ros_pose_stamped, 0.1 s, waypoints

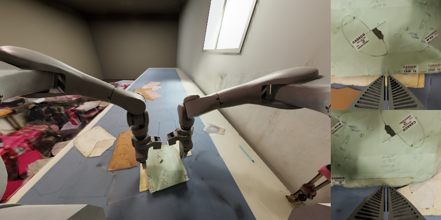R 285 -81 42, 1 -2 -100, 97 24 1, 6. L 223 142 39, -2 3 -100, -97 -23 1, 5. Base. Camera -120 25 611, 87 0 -50, 0 -100 0
right_pose: {position: {x: 0.2851, y: -0.0810, z: 0.0424}, orientation: {x: 0.616, y: 0.788, z: -0.003, w: 0.012}}
right_gripper: {position: 0.0056}
left_pose: {position: {x: 0.2229, y: 0.1420, z: 0.0386}, orientation: {x: -0.785, y: 0.619, z: 0.016, w: 0.005}}
left_gripper: {position: 0.0054}
base: {forward: 0.0000, left: 0.0000, turn_left: 0.000}

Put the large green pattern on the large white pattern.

right_pose: {position: {x: 0.2865, y: -0.0665, z: 0.0417}, orientation: {x: 0.624, y: 0.781, z: -0.002, w: 0.009}}
right_gripper: {position: 0.0055}
left_pose: {position: {x: 0.2294, y: 0.1579, z: 0.0364}, orientation: {x: -0.780, y: 0.625, z: 0.015, w: 0.009}}
left_gripper: {position: 0.0050}
base: {forward: 0.0001, left: 0.0005, turn_left: 0.000}
